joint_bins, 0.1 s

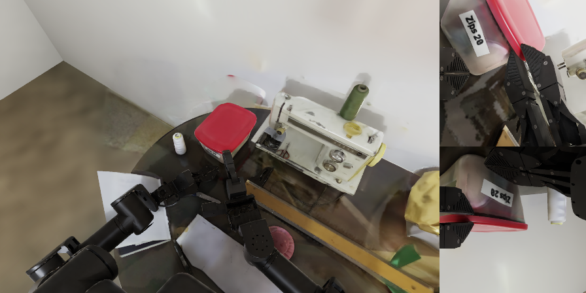R joints -46 -17 80 -95 44 32 4, 534 203 117, 74 67 -9, 7 6 100, 12. L joints 18 35 2 -126 4 27 -13, 496 235 33, 89 -28 -37, -42 -82 -39, 0. Camera 123 -20 899, 46 28 -84, 50 -86 -1

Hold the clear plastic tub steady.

129 127 128 127 128 127 126 0 128 128 128 128 128 128 128 0
